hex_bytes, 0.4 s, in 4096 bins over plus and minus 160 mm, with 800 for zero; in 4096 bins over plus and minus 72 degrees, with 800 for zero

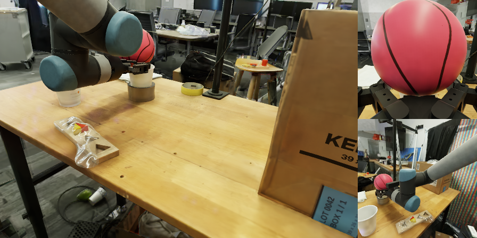R -124 189 758, 44 10 89, 90 0 -44, 85. Camera 312, 3 44 90, 100 -6 0

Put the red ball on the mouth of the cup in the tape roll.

79C7FB80A80178B801009
